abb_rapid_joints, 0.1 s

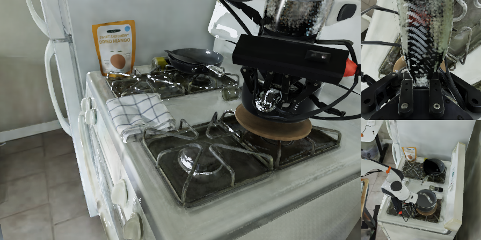R joints -10 11 -8 -110 17 133 -53, 633 -165 127, 25 12 -96, -41 91 0, 21. Camera 223 -380 349, 54 66 -52, 79 -62 4
MoveAbsJ [-10.0,11.5,-8.0,-110.4,16.8,132.9,-52.6], vmax, fine, tool0;
g_MoveTo 21.2;

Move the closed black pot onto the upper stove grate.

MoveAbsJ [-10.3,4.3,-8.1,-120.5,18.0,136.8,-54.9], vmax, fine, tool0;
g_MoveTo 0.0;
